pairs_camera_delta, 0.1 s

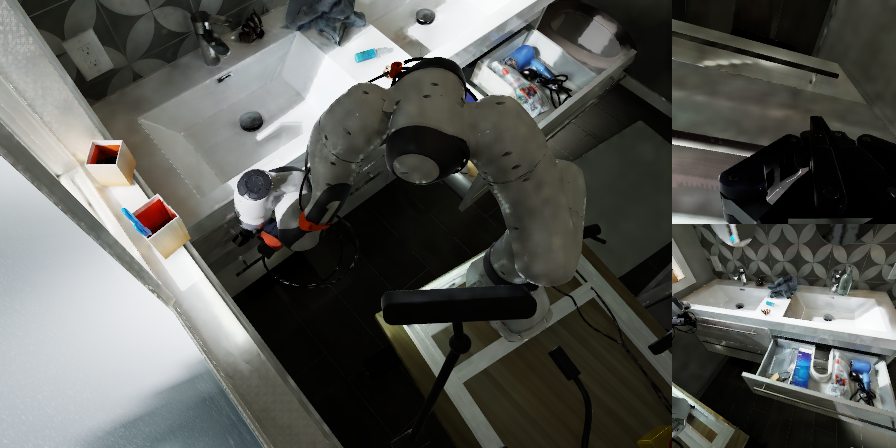R -232 29 1235, -21 31 92, -58 72 -38, 0. Camera 972, 1 -46 -89

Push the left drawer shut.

position x=-3 y=-3 z=+0 rotation rx=+0.3 ry=-0.2 rz=+0.0
